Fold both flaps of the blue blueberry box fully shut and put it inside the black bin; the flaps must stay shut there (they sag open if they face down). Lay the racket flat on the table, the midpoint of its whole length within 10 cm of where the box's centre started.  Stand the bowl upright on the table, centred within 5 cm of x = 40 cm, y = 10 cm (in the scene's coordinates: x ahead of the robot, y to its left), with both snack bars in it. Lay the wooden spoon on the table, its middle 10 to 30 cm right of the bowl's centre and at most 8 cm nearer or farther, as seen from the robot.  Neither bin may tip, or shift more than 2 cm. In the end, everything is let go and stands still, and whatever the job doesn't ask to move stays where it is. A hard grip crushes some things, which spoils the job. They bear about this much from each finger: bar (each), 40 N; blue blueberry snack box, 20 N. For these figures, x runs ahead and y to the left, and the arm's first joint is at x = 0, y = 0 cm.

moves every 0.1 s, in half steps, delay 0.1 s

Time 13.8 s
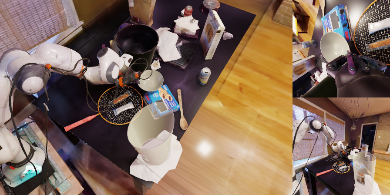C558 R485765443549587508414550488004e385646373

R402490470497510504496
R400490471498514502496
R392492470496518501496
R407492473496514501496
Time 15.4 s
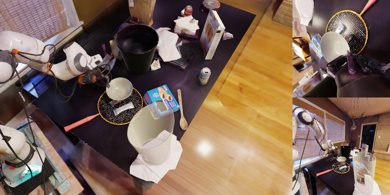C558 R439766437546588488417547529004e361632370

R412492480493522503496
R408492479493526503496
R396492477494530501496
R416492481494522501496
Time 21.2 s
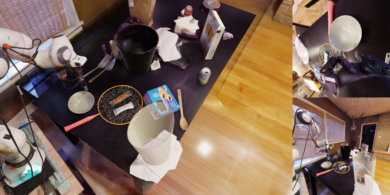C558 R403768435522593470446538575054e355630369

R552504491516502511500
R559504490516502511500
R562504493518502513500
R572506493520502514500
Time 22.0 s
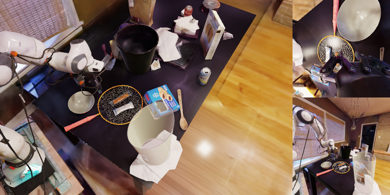C558 R423768431513597480443524579054e362630366

R568508506515502509500
R572510507515502507500
R575510510517502509500
R579512513517502509500
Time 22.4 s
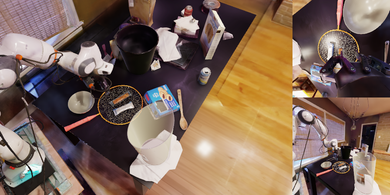C558 R436767429508599487442516580054e368631366

R569510513515502507500
R563512512513502506500
R552512514513502506500
R546510515513502506500
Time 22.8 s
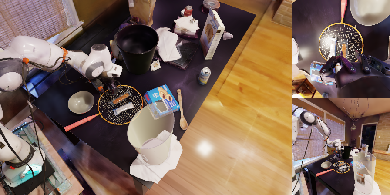C558 R446767428505600492442509581054e373634366

R542508514511502506500
R534508512509502504500
R528508511509502504500
R522508512508502503500
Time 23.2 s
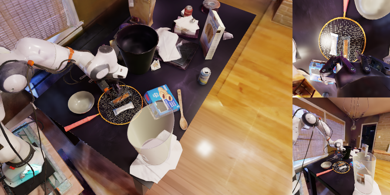C558 R452768428503600496442505581054e376636367

R520506512508502503500
R521506510507502505500
R521506510507504505500
R515506509505504505500
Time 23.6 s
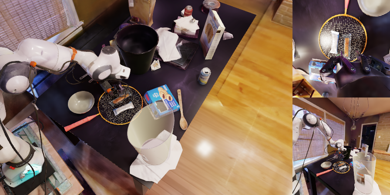C558 R455768429502600498441503581054e378637367

R509506508506504503500
R502506509
R500506510
R500504510
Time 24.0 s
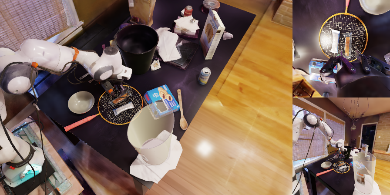C558 R457768429501600498442502581054e379637367

R501504508
R503504507
R503504505
R504504503
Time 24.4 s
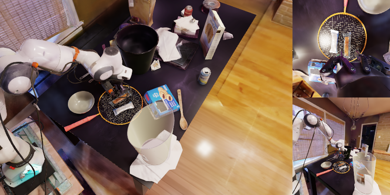C558 R456768429500600499442500582054e379638367

hold
hold
hold
hold
hold
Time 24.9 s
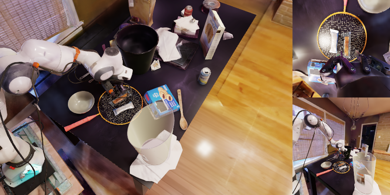C558 R457769430500600500443500582054e380638367

hold
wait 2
R498528500498498500500
R496556499498496500500
R496574501498494500500
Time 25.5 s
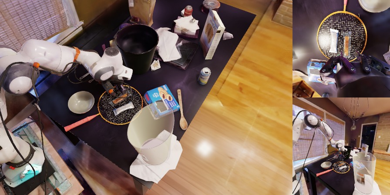C558 R457769430500600500443500582054e380638367

R498578502
R500568500
R502542500
R504530503
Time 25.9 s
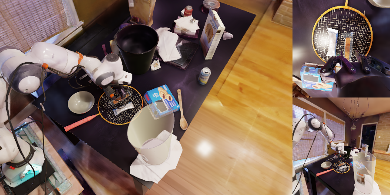C558 R456781430500600499441501580054e383643371

R503522505502498500500
R503520505
R503516505
R504516503
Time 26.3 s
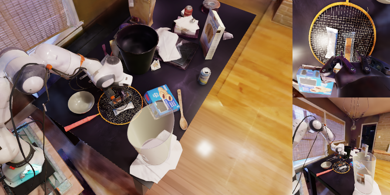C558 R456785430500600500440501580054e385645373

R503516505
R501518504
R501518504
R502518502
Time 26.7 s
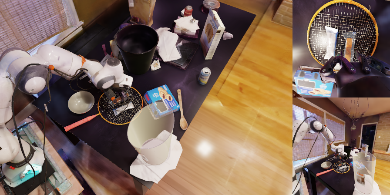C558 R456788430500600500440500580054e386647373

R504512503
R504506503
R504500503500500500460
R504498503500500500460
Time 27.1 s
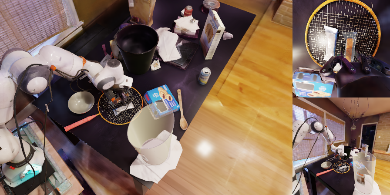C558 R456790430500600500440500580053e386648374

R502498502500500500460
R500500502500500500460
R500500500500500502466
R500500500500500502473
